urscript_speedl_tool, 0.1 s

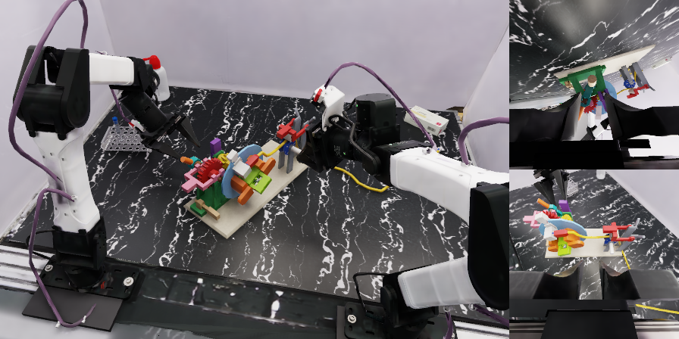R 112 540 625, -66 37 65, 69 -5 72, 33. L -165 615 713, 54 84 -6, 59 -32 74, 49. Camera 716, 0 69 72, 100 0 0

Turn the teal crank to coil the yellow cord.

speedl(in_tool([0.000, 0.000, 0.000, 0.00, 0.00, 0.00]), a=5) # right
rq_move(160) # right
speedl(in_tool([0.017, 0.011, 0.046, 0.10, -0.06, -0.01]), a=5) # left
rq_move(116) # left
